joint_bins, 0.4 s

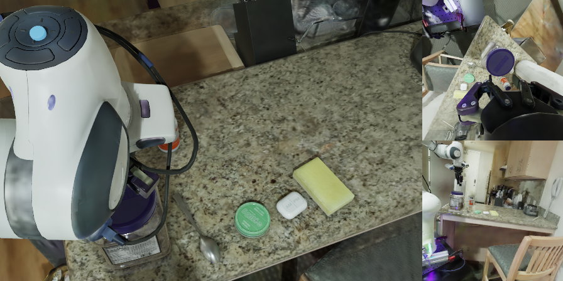R joints 6 -32 22 -130 14 113 33, 381 252 252, 20 11 -97, 20 97 15, 58. Camera 146 -3 784, 53 25 -81, 41 -91 -1

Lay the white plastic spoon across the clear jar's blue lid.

120 147 156 146 107 138 158 106
